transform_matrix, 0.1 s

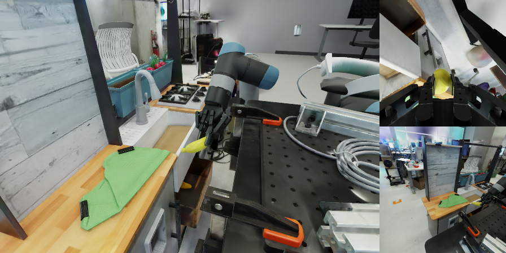R 455 399 418, 12 59 -80, -85 48 23, 24. Camera 332 905 752, 28 -83 -49, -95 -32 0
matrix: -0.520 -0.845 0.121 0.455 -0.650 0.484 0.586 0.399 -0.554 0.227 -0.801 0.418; gripper: 0.024

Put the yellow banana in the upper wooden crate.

matrix: -0.750 -0.622 0.225 0.430 -0.486 0.749 0.451 0.342 -0.449 0.229 -0.864 0.330; gripper: 0.000
